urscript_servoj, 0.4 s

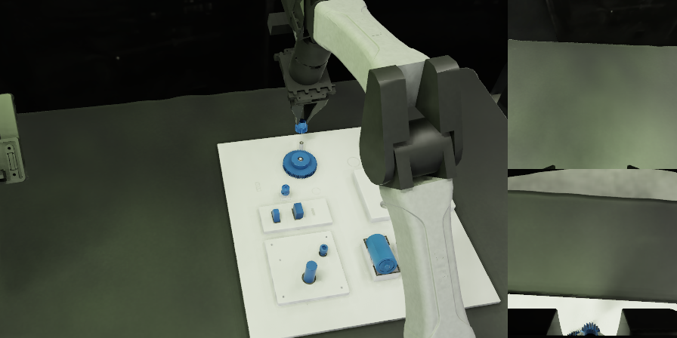R joints 5 136 126 -62 0 3, 494 -207 73, 31 2 -95, 2 -100 -1, 12. L joints 1 74 70 -42 0 0, 332 253 215, 70 1 -72, 1 -100 0, 73. Camera -107 12 714, 61 -14 -78, -20 -98 2
servoj([0.0842, 2.3750, 2.1929, -1.0762, 0.0079, 0.0580]) # right
rq_move(212) # right
servoj([0.0133, 1.2839, 1.2243, -0.7388, -0.0009, -0.0011]) # left
rq_move(3) # left

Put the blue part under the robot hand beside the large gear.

servoj([0.0940, 2.4004, 2.1796, -1.0822, 0.0297, 0.0614]) # right
rq_move(255) # right
